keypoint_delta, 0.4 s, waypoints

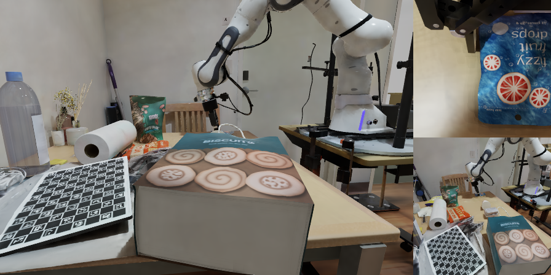R 55 216 1129, 27 96 -2, 9 0 100, 89. Camera 230, 0 21 98, 100 1 0

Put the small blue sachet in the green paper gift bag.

R496508502496501504494502495
